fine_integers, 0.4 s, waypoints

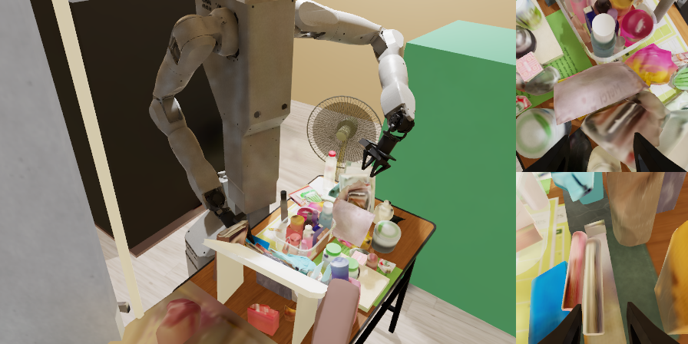R 276 -186 30, 82 23 -52, 18 -97 -14, 34. L 410 256 283, -10 -49 -86, -98 20 0, 49. Base. Camera 1284 -785 1165, -70 44 -57, 54 84 0
27590,-18557,3007,-25677,-1290,-14070,3403,41021,25599,28307,17083,-20871,4620,4871,0,0,0

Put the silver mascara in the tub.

27586,-18514,2442,-25663,-1280,-14020,732,41006,25581,28303,17073,-20876,4619,4847,-7,-4,-4
